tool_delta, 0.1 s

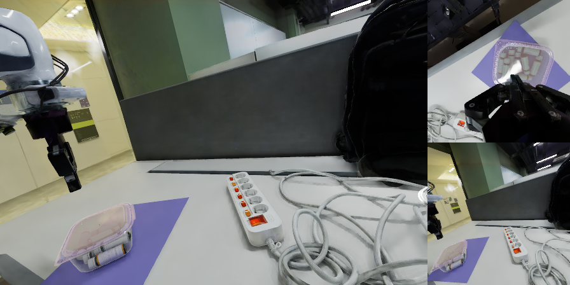R -342 127 421, 2 100 -6, -51 6 86, 0. Camera 323, -5 23 97, 98 22 0

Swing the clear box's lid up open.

R514515516497502505500
